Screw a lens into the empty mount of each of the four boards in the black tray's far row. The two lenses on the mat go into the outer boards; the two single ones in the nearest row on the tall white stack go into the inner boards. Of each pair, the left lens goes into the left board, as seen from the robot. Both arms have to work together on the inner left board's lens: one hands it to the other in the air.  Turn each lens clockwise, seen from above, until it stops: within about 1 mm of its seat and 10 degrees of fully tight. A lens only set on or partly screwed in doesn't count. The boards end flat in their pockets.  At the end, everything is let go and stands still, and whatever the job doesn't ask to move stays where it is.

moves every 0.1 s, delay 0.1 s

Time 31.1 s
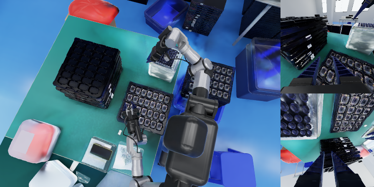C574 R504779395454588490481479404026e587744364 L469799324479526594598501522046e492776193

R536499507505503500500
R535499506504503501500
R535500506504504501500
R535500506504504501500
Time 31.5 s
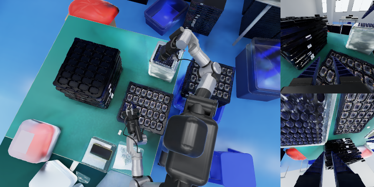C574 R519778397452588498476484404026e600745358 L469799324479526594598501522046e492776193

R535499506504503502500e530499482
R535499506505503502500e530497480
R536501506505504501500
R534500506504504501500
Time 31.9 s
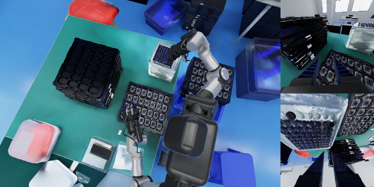C574 R534778400450586506472490405026e610747350 L469799324479526594598501522046e492776193

R535499506504504501500
R535499506504504502500
R534500506504504502500e520498479
R530500505503503501500e518495482
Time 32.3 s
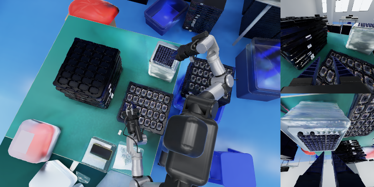C574 R548778402448585514467495406026e617749342 L469799324479526594598501522046e492776193

R522500503502502500500
R516499503502502501500
R515499503
R514500503501502501500
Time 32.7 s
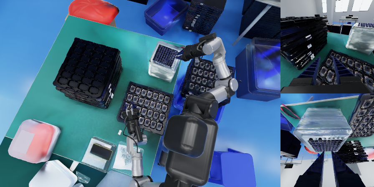C574 R557778403448584518464498407026e622748337 L469799324479526594598501522046e492776193

R512500502
R510500501501501501500e507496493
R508500501e507495493
R506501501
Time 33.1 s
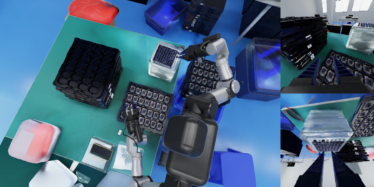C574 R561778404447583520463499407026e624748334 L469799324479526594598501522046e492776193

R504500501501501501500
R505500501
R506500501
R505499501
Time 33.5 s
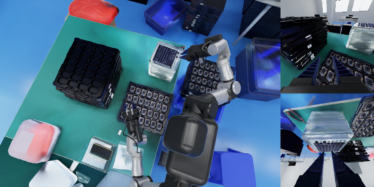C574 R563778404447582521462500407026e625748333 L469799324479526594598501522046e492776193

R503500500
hold
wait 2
R496509505
R493516508
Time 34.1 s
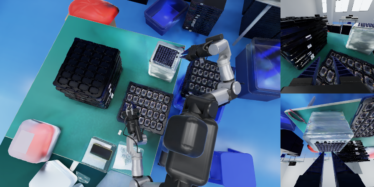C574 R564779405447582522462500408026e625748333 L469799324479526594598501522046e492776193

R491516507
R494509505
R495508504
R496508504
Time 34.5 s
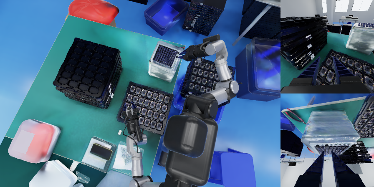C574 R562784407447582522462499408026e623750334 L469799324479526594598501522046e492776193

R496508503500501500500
R496507503
R497505501
R498504501
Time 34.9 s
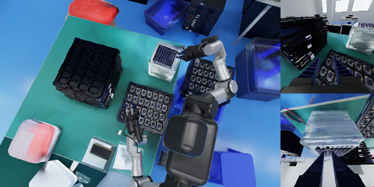C574 R561787409447582522461500408026e622751334 L469799324479526594598501522046e492776193

R499506501
R499507500
R499505500
R499504500
